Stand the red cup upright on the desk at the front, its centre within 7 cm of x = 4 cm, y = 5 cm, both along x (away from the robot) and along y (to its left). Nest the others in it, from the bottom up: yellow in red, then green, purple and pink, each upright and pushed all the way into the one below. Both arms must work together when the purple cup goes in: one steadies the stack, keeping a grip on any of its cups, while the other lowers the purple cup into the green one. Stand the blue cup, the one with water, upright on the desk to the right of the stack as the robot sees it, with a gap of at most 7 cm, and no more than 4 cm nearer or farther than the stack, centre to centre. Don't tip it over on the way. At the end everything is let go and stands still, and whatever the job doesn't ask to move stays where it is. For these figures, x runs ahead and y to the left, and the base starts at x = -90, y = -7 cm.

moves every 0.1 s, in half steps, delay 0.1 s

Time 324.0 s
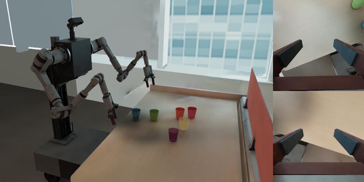C519 R464679600526597499499500400079e383662608 L532680780520597483435500424079e467662832 E500556

B520502500
B520502500
B519502500
B519502500
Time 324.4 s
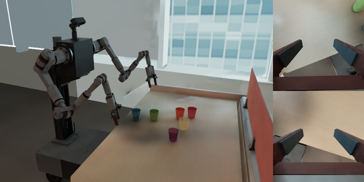C519 R469679598526597499499500400079e388662607 L537680778520597483435500424079e472662831 E500556

B519502500
B519502500
B520502500
B520502500
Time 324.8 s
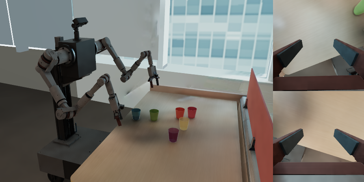C519 R474679597526597499499500400079e392662605 L541680777520597483435500424079e476662829 E500556

B520502500
B519502500
B519502500
B519502500
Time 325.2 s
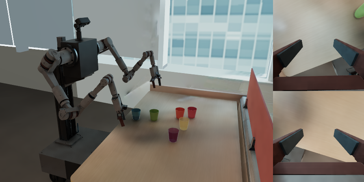C519 R479679595526597499499500400079e397662604 L546680775520597483435500424079e481662828 E500556

B519502500
B520502500
B520502500
B520502500
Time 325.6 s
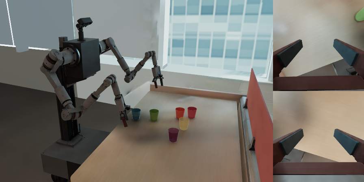C519 R484679593526597499499500400079e402662602 L551680774520597483435500424079e486662826 E500556

B520502500
B519502500
B519502500
B519502500
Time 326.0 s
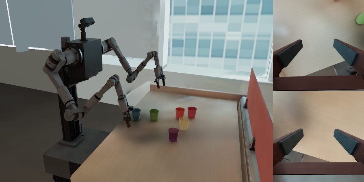C519 R489679592526597499499500400079e407662601 L556680772520597483435500424079e491662825 E500556

B519503500
B520503500
B520502500
B520502500
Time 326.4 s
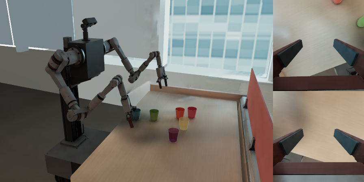C519 R493679591526597499499500400079e411662599 L560680771520597483435500424079e495662823 E500556

B520502500
B519502500
B519502500
B519502500
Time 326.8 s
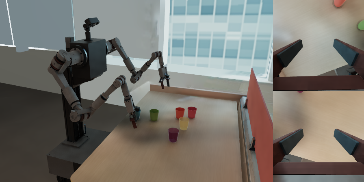C519 R498679589526597499499500400079e416662598 L566680769520597483435500424079e500662822 E500556

B519502500
B520502500
B520502500
B520502500
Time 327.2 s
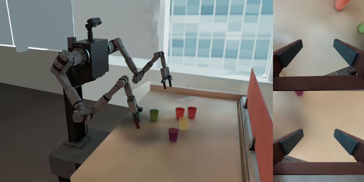C519 R503679587526597499499500400079e421662596 L570680768520597483435500424079e505662820 E500556

B520502500
B519502500
B519502500
B519502500
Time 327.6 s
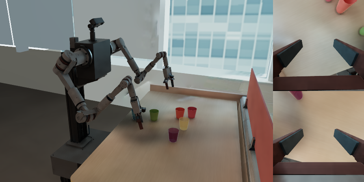C519 R508679586526597499499500400079e426662594 L575680766520597483435500424079e510662818 E500556

B519502500
B520502500
B515502500
B510502500
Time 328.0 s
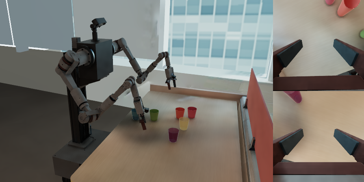C519 R512679584526597499499500400079e430662593 L580680765520597483435500424079e514662817 E500556

B505501500
hold
hold
hold
